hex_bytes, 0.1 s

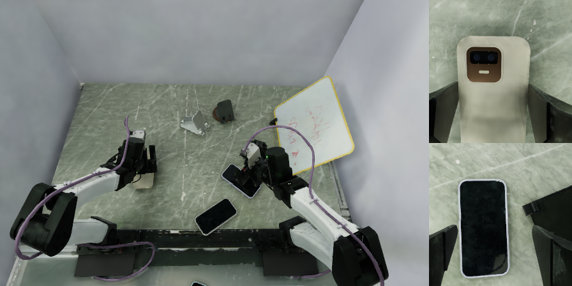R 154 874 413, -56 60 58, 66 -10 74, 87. L -238 915 457, 2 72 70, 100 -6 4, 76. Camera 954, 3 85 52, 100 -4 0

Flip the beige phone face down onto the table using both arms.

8047FE7FE80980B8060018008008007F780D7F050B
